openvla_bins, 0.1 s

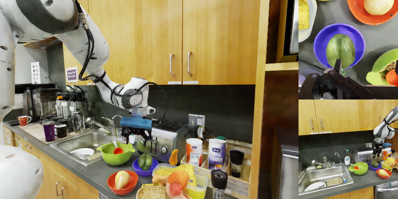R -67 233 785, -7 96 28, -99 -10 10, 87. Camera 482, -2 -99 -11

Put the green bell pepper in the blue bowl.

128 128 128 128 127 128 254
